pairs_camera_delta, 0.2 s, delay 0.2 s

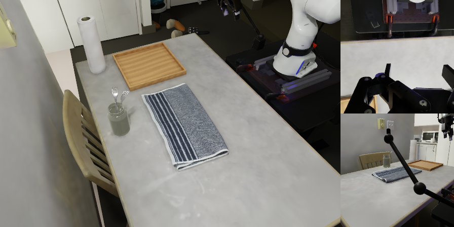R 264 -410 1017, 35 70 62, 33 53 -78, 88. Camera 803, 0 -66 -75

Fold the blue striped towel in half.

position x=-51 y=+35 z=-15 rotation rx=+5.0 ry=-1.1 rz=+2.8
